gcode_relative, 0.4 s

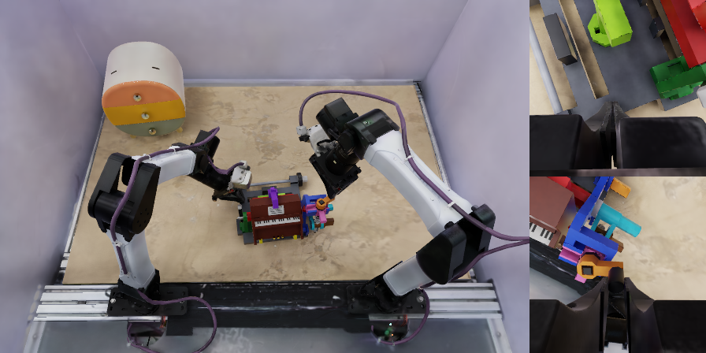R 223 -159 204, 11 18 -98, 59 -80 -8, 16. L 279 71 40, -20 -79 -58, -97 22 3, 0. Camera -162 13 966, 49 -1 -87, -1 -100 0

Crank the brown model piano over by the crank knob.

T1 G91 G1 X-2.4 Y-0.6 Z0.8 A-0.1 B0.1 C0.0 S0.0
T2 G91 G1 X0.4 Y0.3 Z0.1
